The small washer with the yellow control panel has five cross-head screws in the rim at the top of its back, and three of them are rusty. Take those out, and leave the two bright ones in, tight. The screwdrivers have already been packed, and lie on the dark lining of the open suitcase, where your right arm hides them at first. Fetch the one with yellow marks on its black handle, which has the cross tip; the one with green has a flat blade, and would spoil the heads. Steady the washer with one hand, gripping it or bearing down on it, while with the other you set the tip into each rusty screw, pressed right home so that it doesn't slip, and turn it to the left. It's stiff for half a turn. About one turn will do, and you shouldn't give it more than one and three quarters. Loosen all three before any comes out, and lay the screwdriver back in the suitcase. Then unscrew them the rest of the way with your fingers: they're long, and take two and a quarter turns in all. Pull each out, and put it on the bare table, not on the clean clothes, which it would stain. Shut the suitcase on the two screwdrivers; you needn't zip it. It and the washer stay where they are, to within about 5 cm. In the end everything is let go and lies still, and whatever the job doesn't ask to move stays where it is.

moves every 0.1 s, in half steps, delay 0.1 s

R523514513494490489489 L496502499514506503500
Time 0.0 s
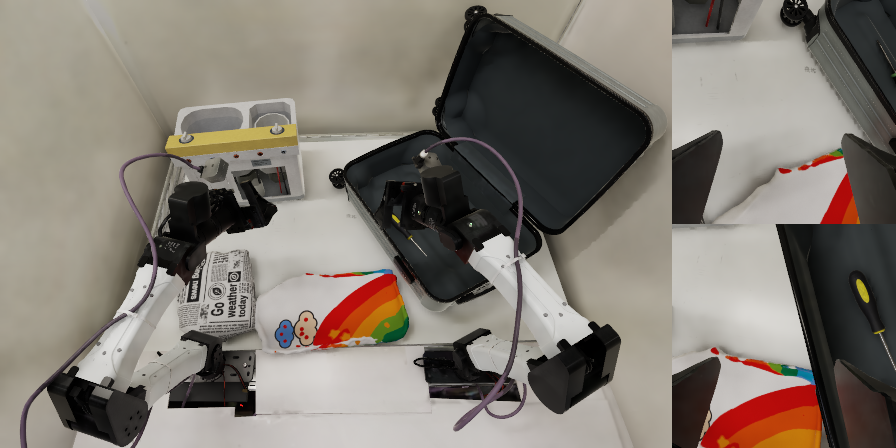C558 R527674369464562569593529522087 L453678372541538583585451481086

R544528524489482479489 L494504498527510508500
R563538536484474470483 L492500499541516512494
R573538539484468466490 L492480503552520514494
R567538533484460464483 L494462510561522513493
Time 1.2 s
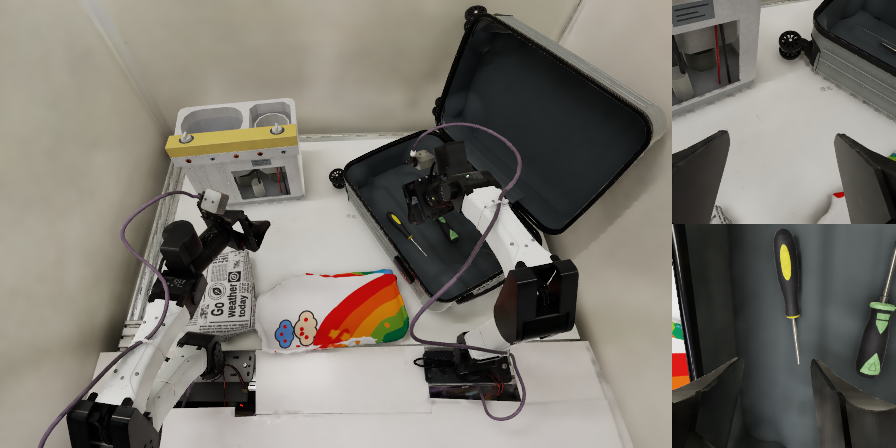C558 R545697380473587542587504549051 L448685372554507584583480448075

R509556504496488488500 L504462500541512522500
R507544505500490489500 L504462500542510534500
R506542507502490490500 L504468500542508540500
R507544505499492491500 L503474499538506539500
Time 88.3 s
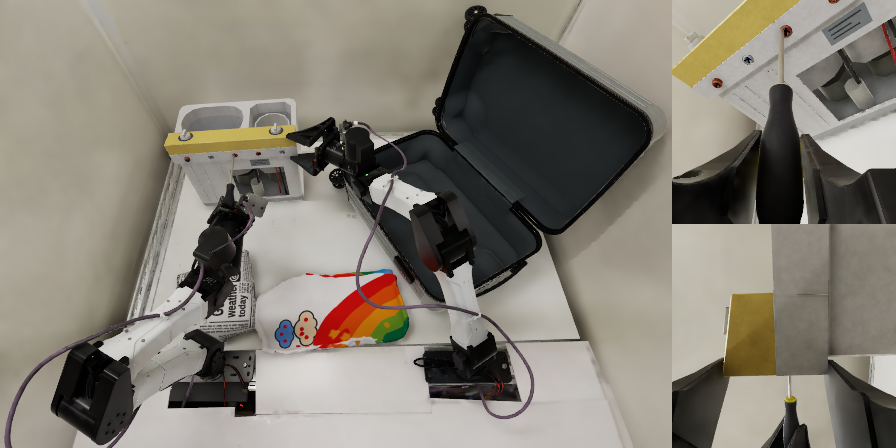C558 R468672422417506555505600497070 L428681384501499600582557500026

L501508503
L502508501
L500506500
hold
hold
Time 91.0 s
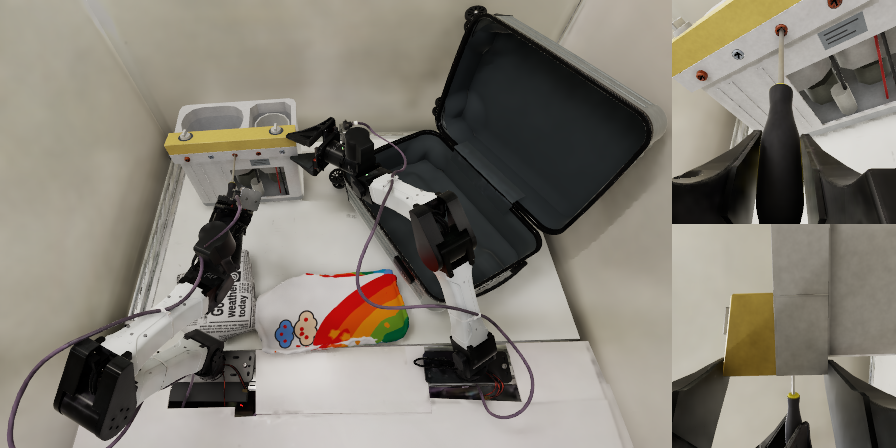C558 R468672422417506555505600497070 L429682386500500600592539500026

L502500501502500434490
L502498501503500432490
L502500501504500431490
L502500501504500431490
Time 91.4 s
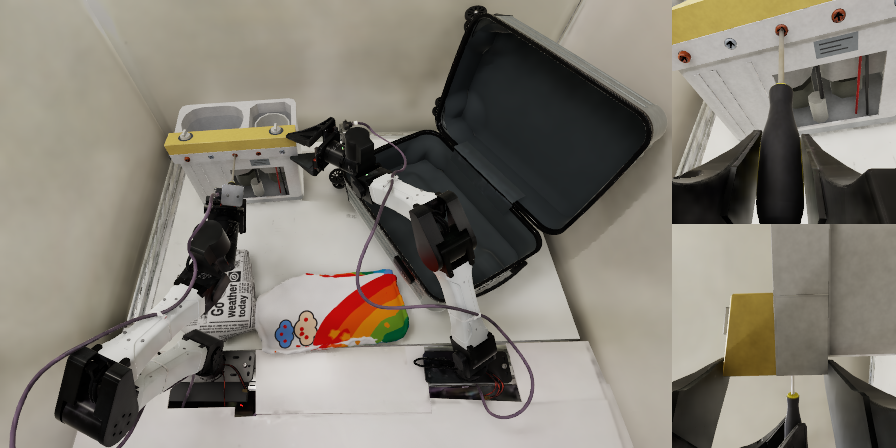C558 R468672422417506555505600497070 L430683386500499600599514501026

L502500501503500428490
L502500501503500428490
L504500501503500428490
L504500501505498429490
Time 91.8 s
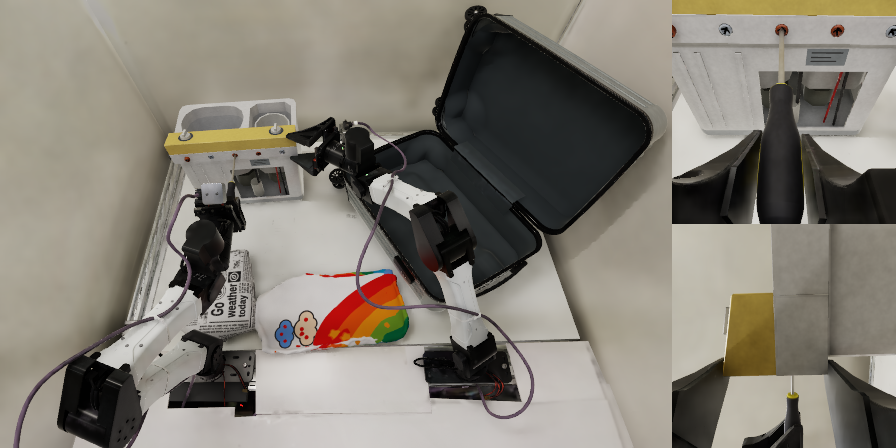C558 R468672422417506555505600497070 L431682386499498600599486501026

L504500501505498429490
L504500501505498427490
L502500501505498427490
L502500501506498425490
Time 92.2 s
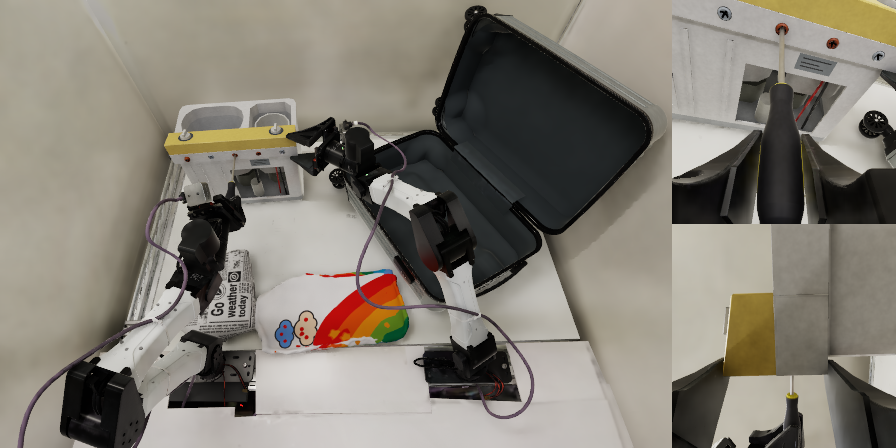C558 R468672422417506555505600497070 L433682386497499600592460502026

L502498501508498426490
L503498499509498424490
L503498499510498425490
L503498499510498425490
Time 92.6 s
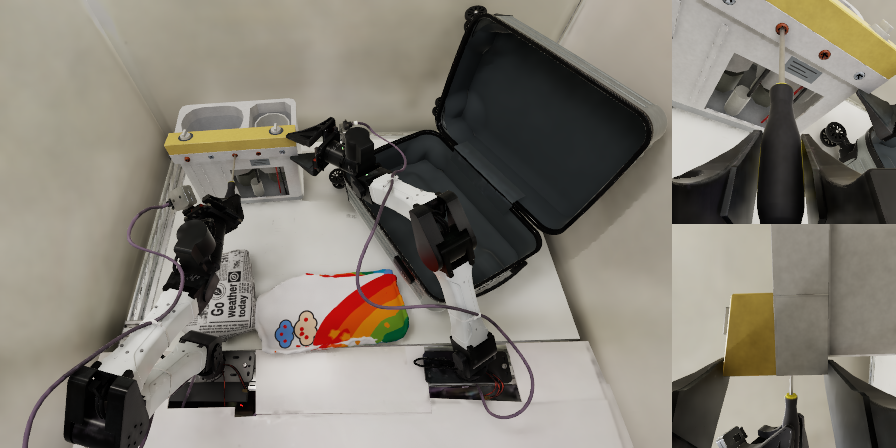C558 R468672422417506555505600497070 L434681386496499600576435502026

L501498498510498426490
L501498498510498426490
L500498500510498426490
L503498499510500426490
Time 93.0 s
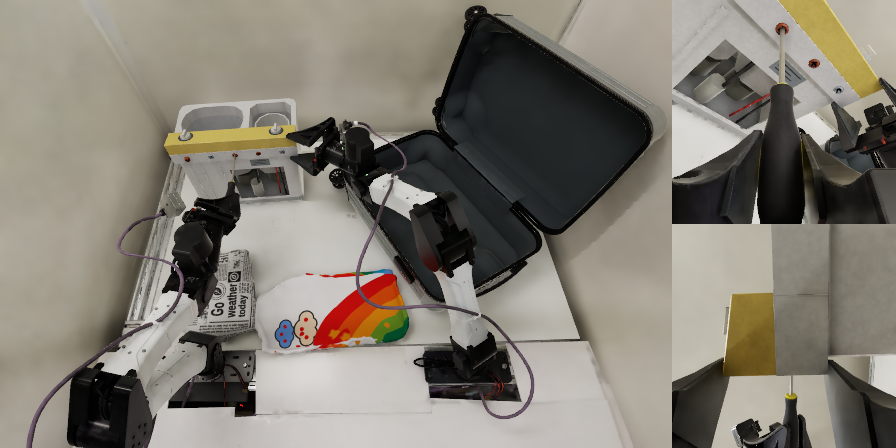C558 R468672422417506555505600497070 L435679386495499600555417502026

L501498498510500426490
L500498500510498426490
L500498500510498426490
L501498498510498426490
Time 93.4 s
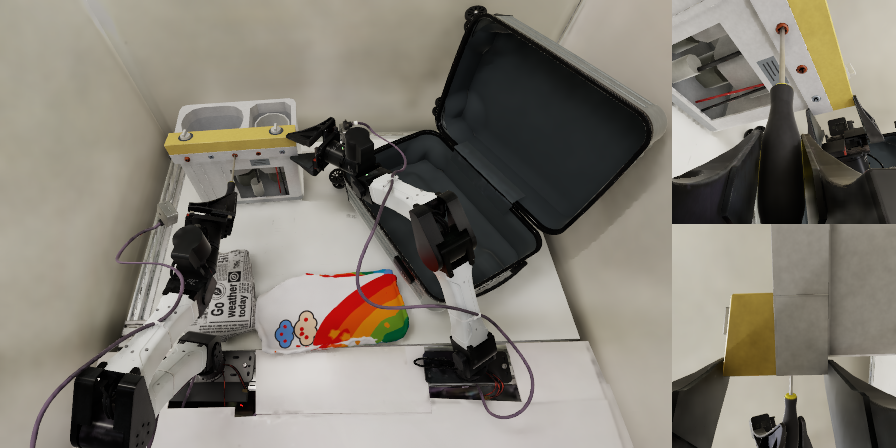C558 R468672422417506555505600497070 L435678386493499600529404501026

L500498500510498426490
L498498499508498426490
L498498499508498426490
L498498499508498426490
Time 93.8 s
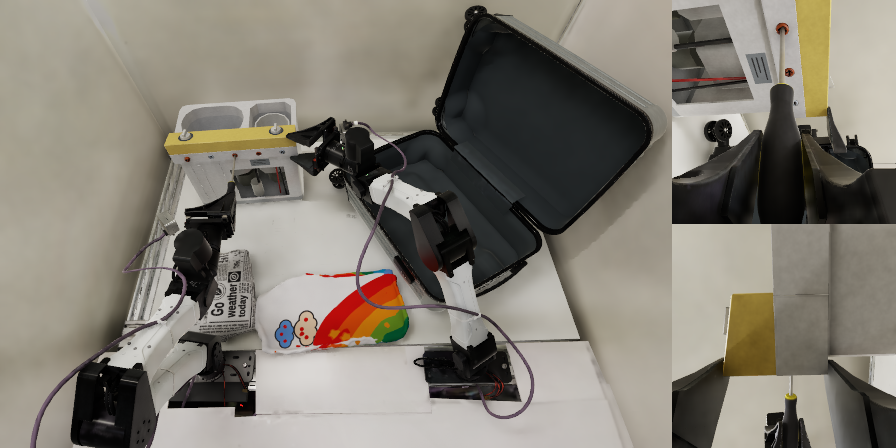C558 R469672423417506555505600497070 L436677386492499600501400500026

L498498499507498428490
L496498499509498428490
L496498499509498428490
L497498497509498428490
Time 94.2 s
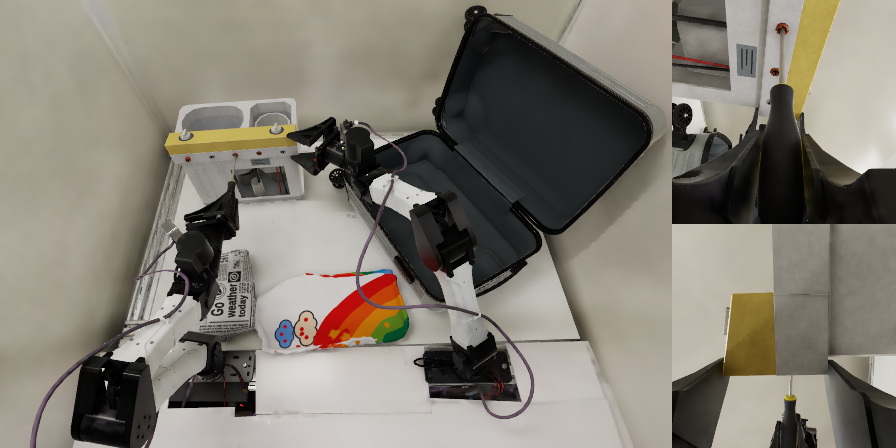C558 R469672423417506556505600497070 L435675386491500600472404498026

L497500480509500444490
L496504466510500459490
R497500497 L495506464511500472490
L502516458508504490490
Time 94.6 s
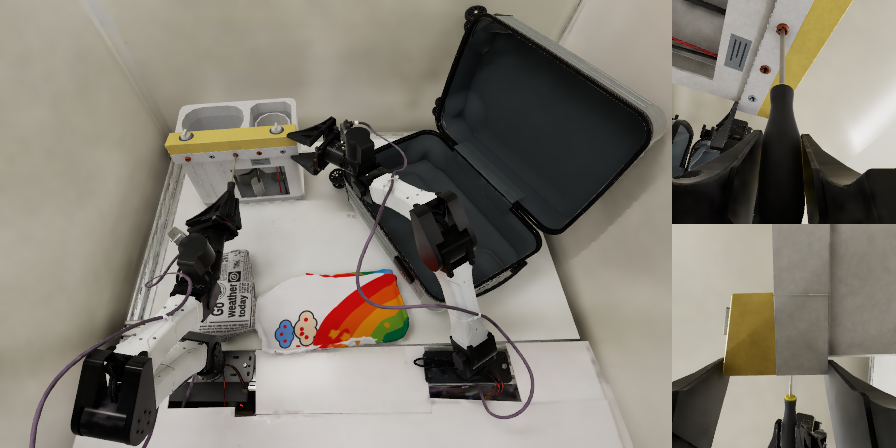C558 R469672422416506555505600498070 L434675386491501600455411497026

L508516458507508503490
L513510467508510512490
L513510477505508553490
L513516484501506595490
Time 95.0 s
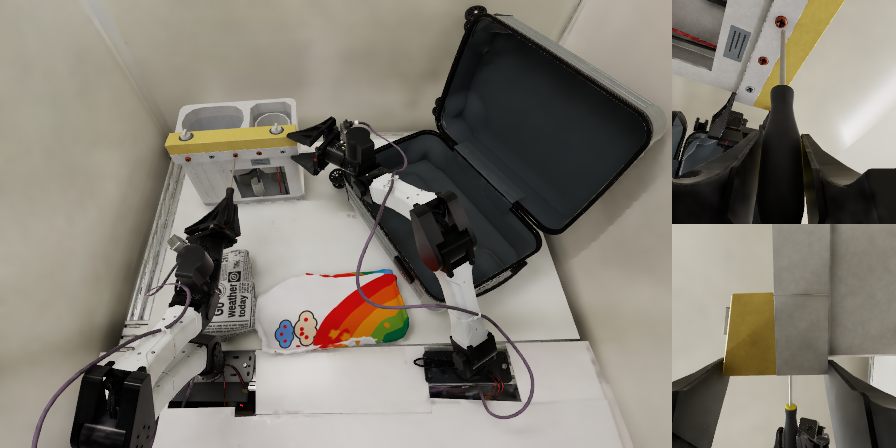C558 R469672423417506555505600498070 L435675381493498600457410495026

L510516487501502627490
L506510490501500644490
L507502494502500653490
L505494498504500659490
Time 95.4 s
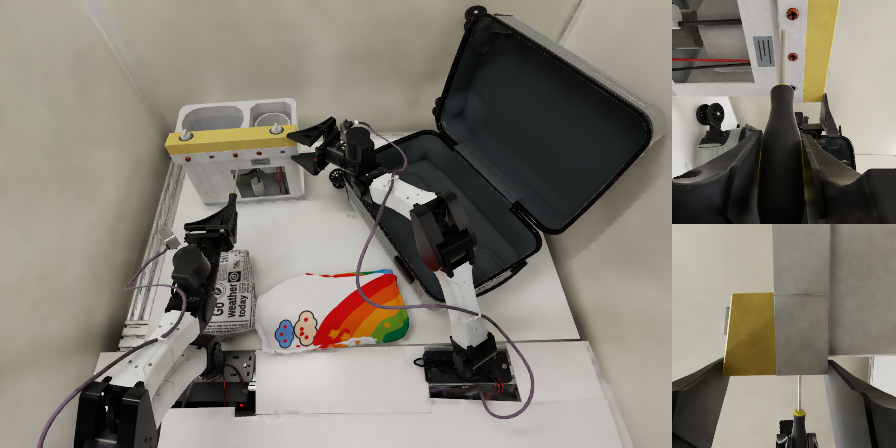C558 R469672423417506555505600498070 L436681380496496600516401497026

L503496497503500660490
L501500496503498662490
L495498496504496663490
L490494498507494662490
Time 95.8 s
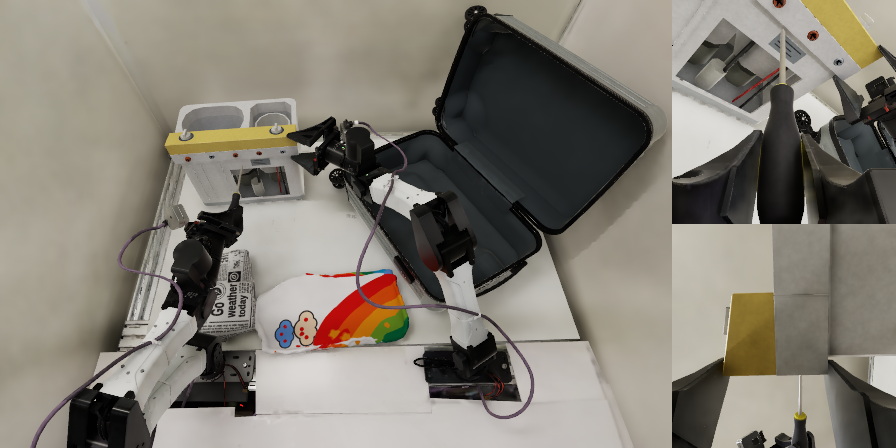C558 R469672423417506555505600498070 L437685380504496600578438495026

L486490499509492663490
L483488500509490663490
L482486502510490661490
L480480503512490660490
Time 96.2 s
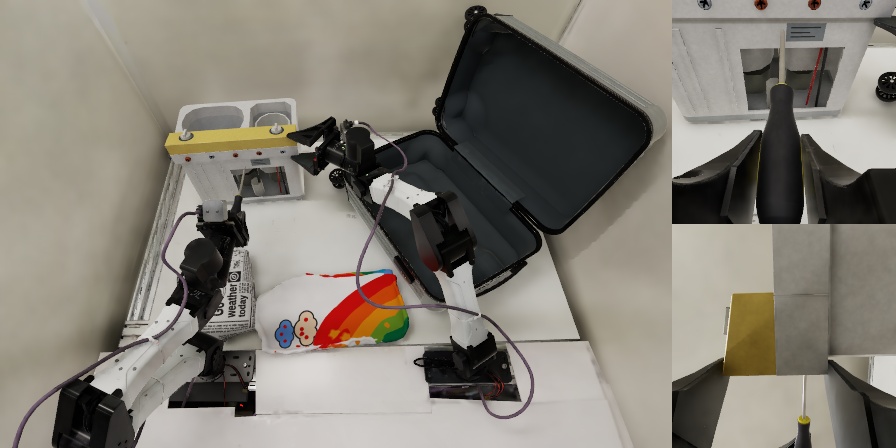C558 R469672423417506555505600498070 L434688379508500600599510492026

L480468503516492657490
L480460501518494656490
L484460498519494654490
L486464497519494654490
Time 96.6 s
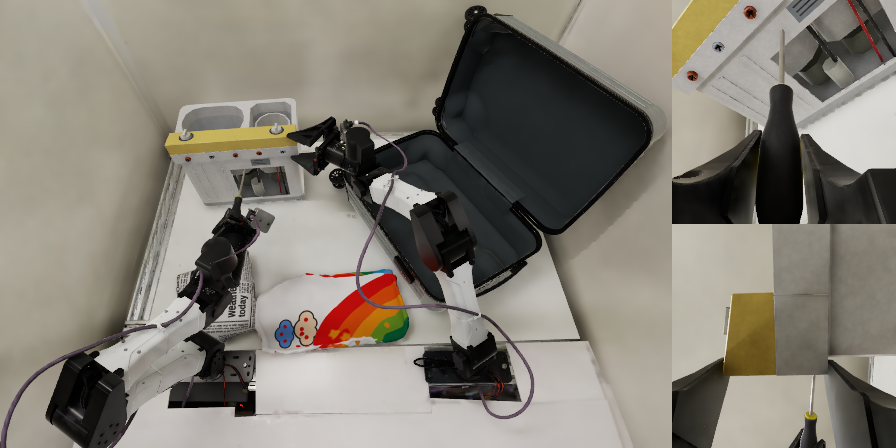C558 R469672423417506555505600498070 L430686380508505600565575491026

L486474499514492611490
L485484500509492570490
L483482504509492532490
L484482507508492512490
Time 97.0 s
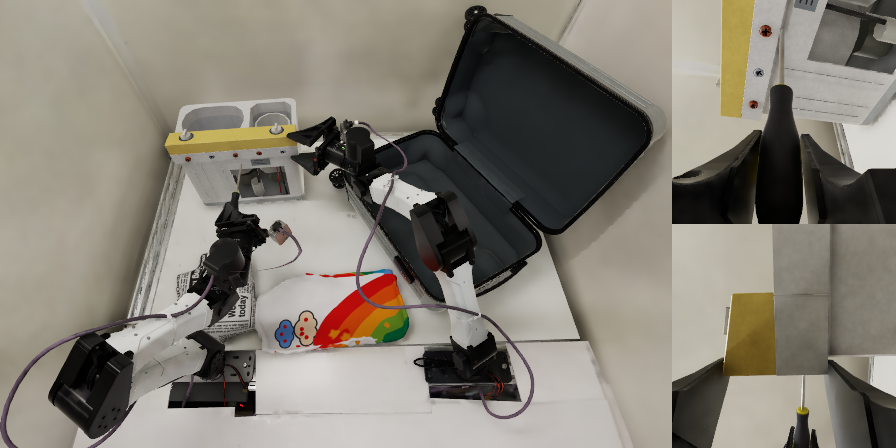C558 R469672423417506555505600498070 L428682382506506600524597492026

L487482510507492503490
L489480506509492499490
L493472502510494495490
L496468500513496494490
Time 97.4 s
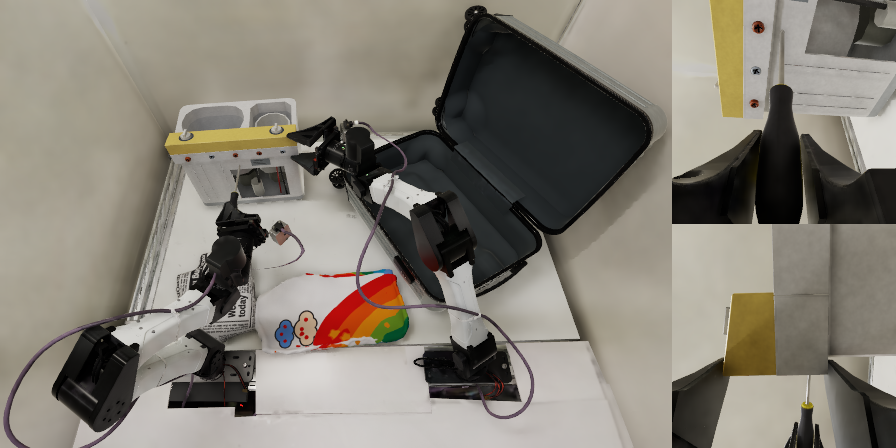C558 R469672423417506555505600498070 L427684383503509600520598490026

L496466499514496493490
L496468499513498494490
L496468499514498493490
L498470499513498494490
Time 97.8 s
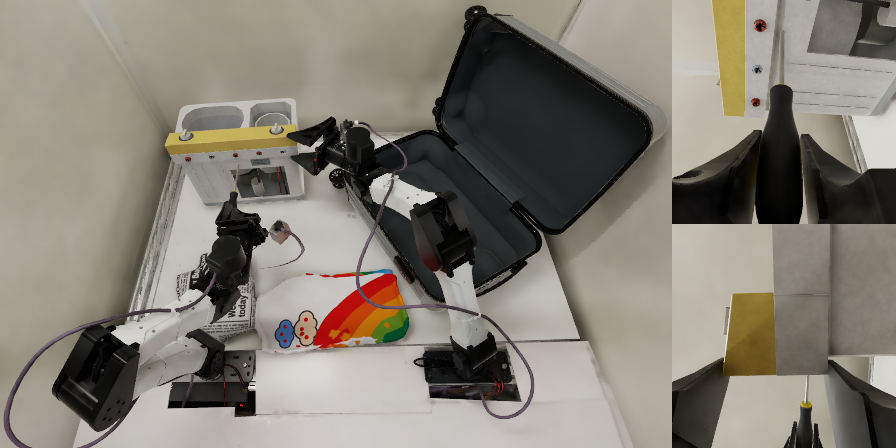C558 R469672423417506555505600498070 L426683383503508600520598492026

L496476499510498495490
L498482499506498496490
L501492498
hold
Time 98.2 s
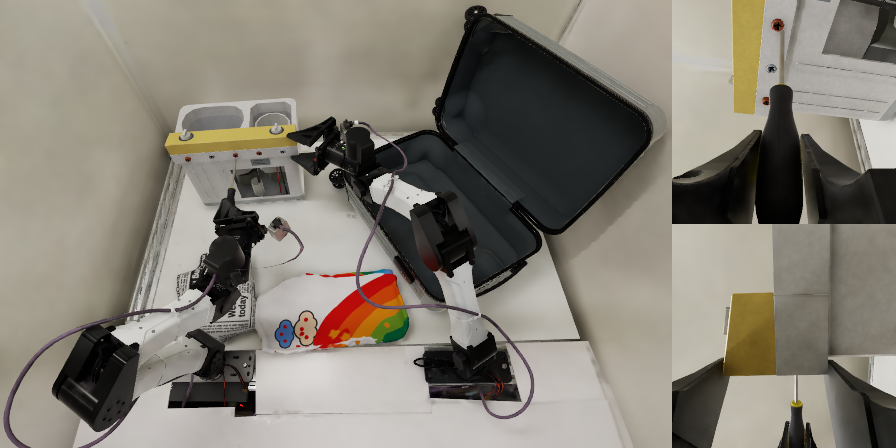C558 R469672423417506555505600498070 L426680383501503600523597497026

hold
L503506499
L500506500
L500506500
L500506500
L503506499
L503508499
L502508501
L500508500
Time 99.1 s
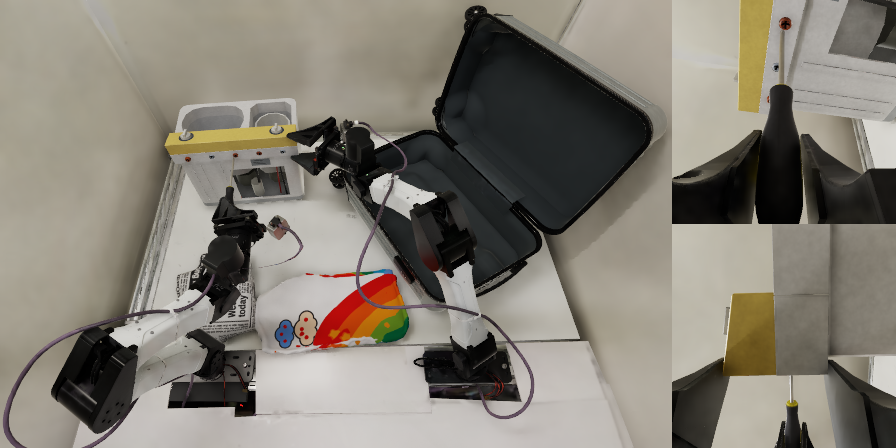C558 R469672423417506555505600498070 L425679383501502600523597498026

L500508500
L500508500
L500506500
hold
hold
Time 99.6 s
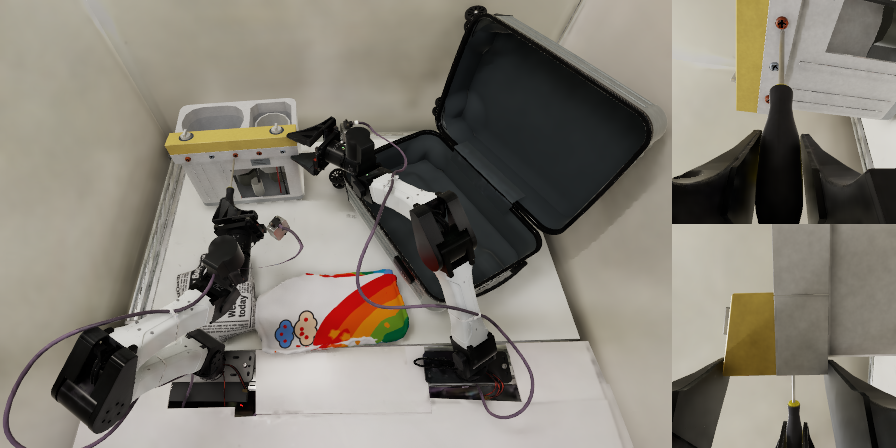C558 R469672423417506555505600498070 L425680383501503600522597496026

hold
L505498504
L507492509503502499490
L505492509
L505492509
L507486505
L507486505
L507486505
L504484506
L504486506
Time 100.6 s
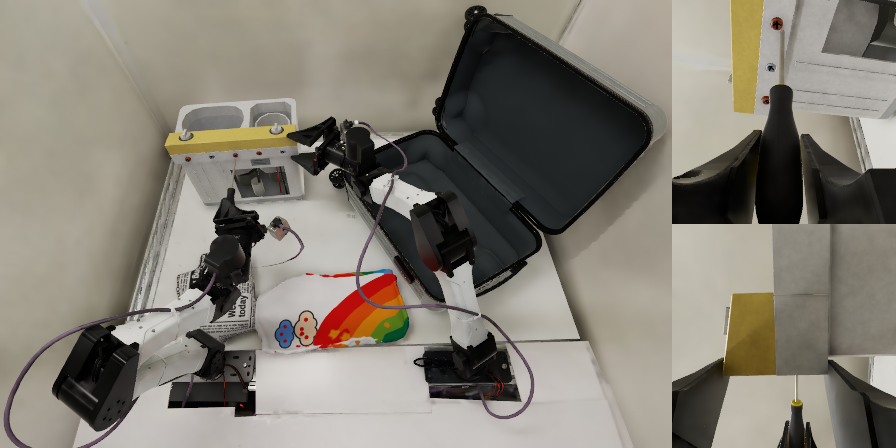C558 R469672423417506555505600498070 L426680383501504600522597496026

L503486503
L504492501
L500496500
hold
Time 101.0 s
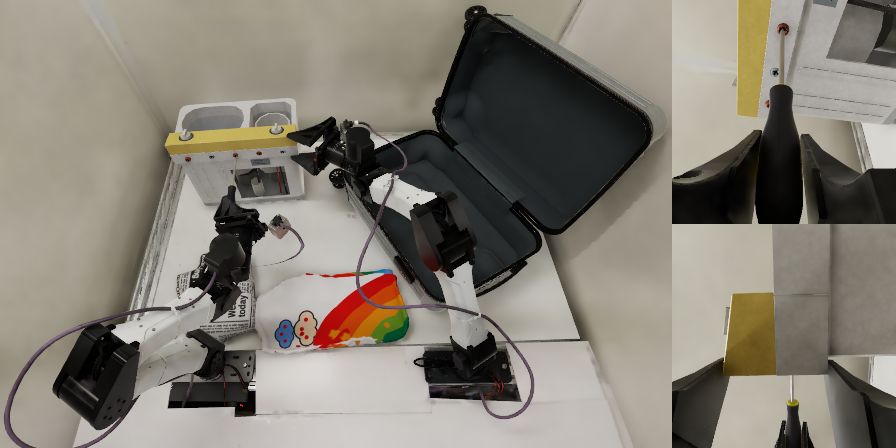C558 R469672423417506555505600498070 L426679384502502600523597497026

hold
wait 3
L499504502497498501490
L498506506
L498506506
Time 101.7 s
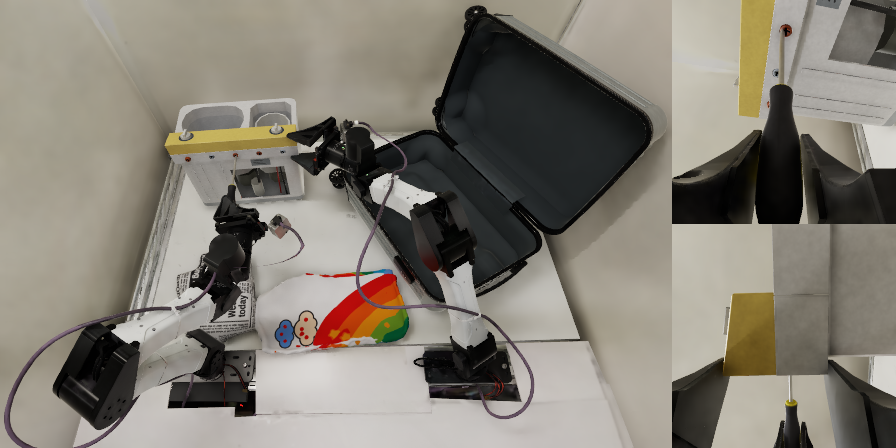C558 R469672423417506555505600498070 L427679384502502600523597497026

L497504503
hold
L496498500
L496498500
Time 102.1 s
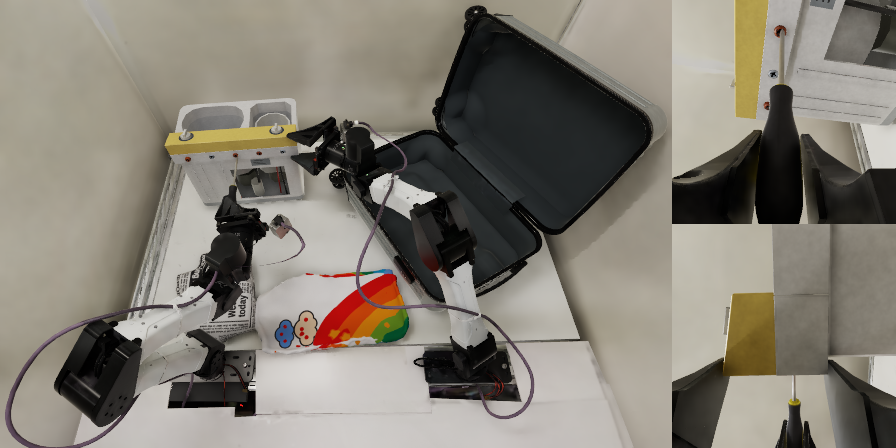C558 R469672423417506555505600498070 L427680384502503600523597496026

L496498500
L496498500
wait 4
L500498506497498501490
L502496512
L501498513
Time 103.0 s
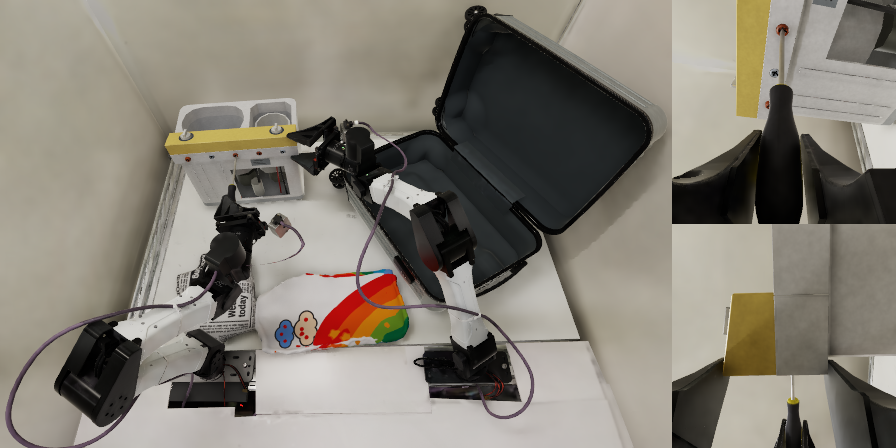C558 R469672423417506555505600498070 L426679385501503600523597497026

L503502510
L502500505
L503500503
L505500504
L503500503
L503500503
L503500503
L505500504
L505500504
L505500504
L503500503
L503500503
L503500503
L504500506
L503500508
L503500508
